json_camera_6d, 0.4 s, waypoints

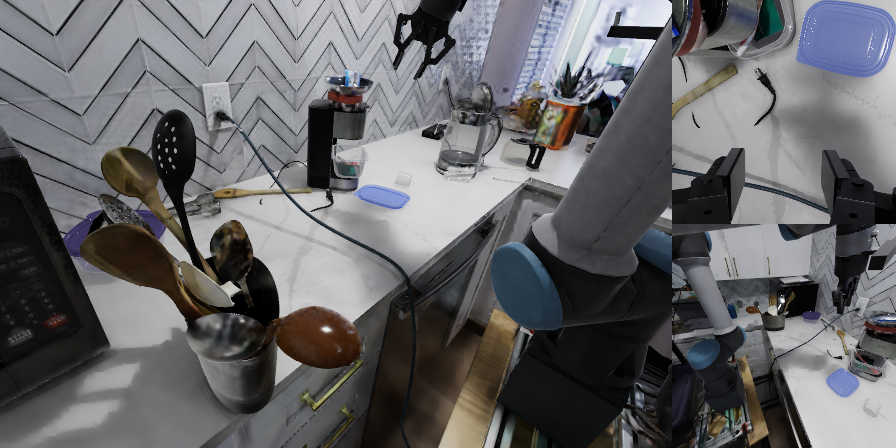R 165 -357 737, -36 71 60, 88 48 -5, 42. Camera 463, 6 -85 -53
{"arm": {"position": [0.165, -0.357, 0.737], "rotation": [0.322, -0.512, 0.796, 0.876, 0.480, -0.046], "gripper": 0.042}}

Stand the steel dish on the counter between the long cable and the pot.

{"arm": {"position": [0.146, -0.433, 0.817], "rotation": [0.433, -0.456, 0.778, 0.765, 0.642, -0.049], "gripper": 0.030}}
